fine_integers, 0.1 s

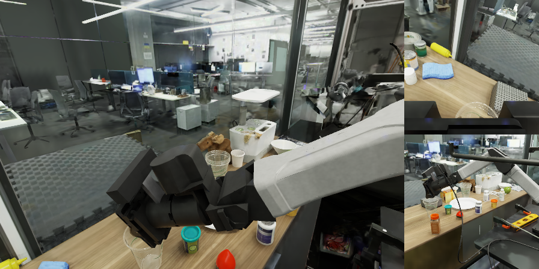R 607 277 150, 87 28 -41, 40 -89 23, 28. Camera 300 416 472, 63 -69 -36, -75 -66 -2
60719,27689,15038,-25044,-7391,-16890,2783

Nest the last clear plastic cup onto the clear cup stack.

60695,29499,15255,-24449,-7522,-17164,2783
